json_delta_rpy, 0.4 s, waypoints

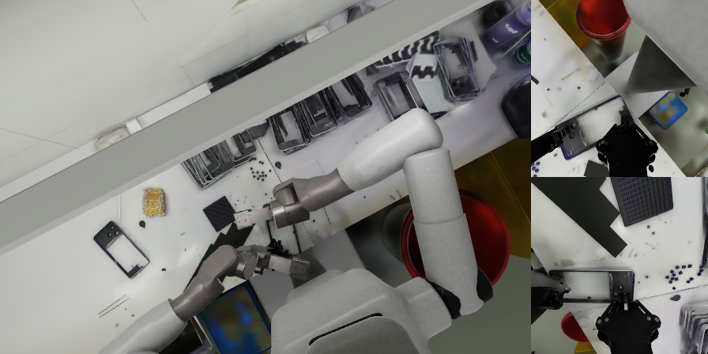R 270 -30 16, 0 0 -100, 97 -24 0, 6. L 147 41 14, -30 -36 -89, -77 64 0, 0. Camera 320 2 1131, 5 -2 -100, -46 -89 0

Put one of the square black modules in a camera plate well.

{"right": {"position": {"x": 1.4, "y": -0.8, "z": -0.3}, "rotation": {"roll": -0.2, "pitch": -0.2, "yaw": 0.1}, "grip": 0.05}, "left": {"position": {"x": -0.2, "y": -0.3, "z": 0.1}, "rotation": {"roll": -0.1, "pitch": 0.1, "yaw": 0.1}}}
